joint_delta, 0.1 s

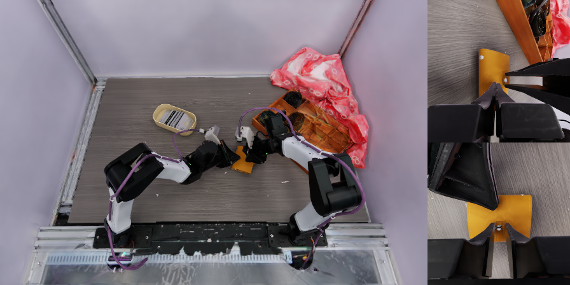R joints 14 91 48 -22 -37 -51, 292 -151 44, 18 67 -72, 96 -27 -1, 19. L joints -52 115 51 39 -2 -57, 296 -106 43, 59 -69 -42, -18 -62 76, 0. Camera -158 -29 966, 49 1 -87, -1 -100 -2

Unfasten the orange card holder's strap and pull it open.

R501498500501498503488 L493533500523496498500
